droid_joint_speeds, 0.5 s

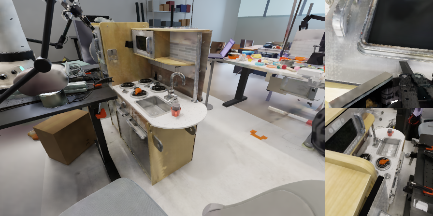R joints 14 6 41 -128 -56 130 95, 414 401 417, 57 -17 -81, 8 98 -15, 0. Camera 186 -949 447, 46 74 -49, 85 -53 0

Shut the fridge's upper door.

[0.00, 0.02, -0.01, 0.02, -0.01, 0.00, 0.00, 1.00]
